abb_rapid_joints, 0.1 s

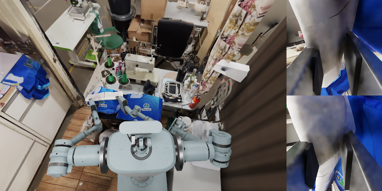R joints 133 -109 -144 -43 -16 22 140, 596 210 127, 76 52 -39, -38 -12 -92, 19. L joints -87 -64 138 -95 59 68 0, 580 456 127, 85 39 -36, -39 2 -92, 19. Camera -148 6 1431, 51 -3 -86, -4 -100 1
T_ROB_R: MoveAbsJ [132.9,-109.0,-143.6,-43.0,-15.8,22.4,140.3], vmax, fine, tool0;
T_ROB_R: g_MoveTo 18.7;
T_ROB_L: MoveAbsJ [-87.0,-63.8,138.3,-95.2,58.5,68.1,0.5], vmax, fine, tool0;
T_ROB_L: g_MoveTo 18.6;

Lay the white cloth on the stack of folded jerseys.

T_ROB_R: MoveAbsJ [132.6,-109.1,-143.3,-43.0,-17.0,22.1,140.7], vmax, fine, tool0;
T_ROB_R: g_MoveTo 34.6;
T_ROB_L: MoveAbsJ [-86.9,-63.8,138.2,-95.1,58.9,67.9,-0.4], vmax, fine, tool0;
T_ROB_L: g_MoveTo 34.3;
